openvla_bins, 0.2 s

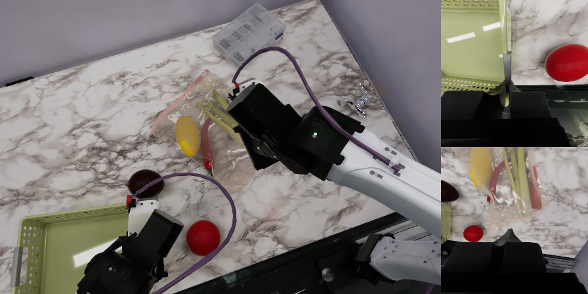R 75 9 601, -22 -9 97, 88 -45 16, 0. L -159 255 618, -17 11 98, 98 -8 18, 9. Camera 743, -1 -33 -95

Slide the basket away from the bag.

120 140 125 129 129 128 0 115 130 128 129 123 114 0
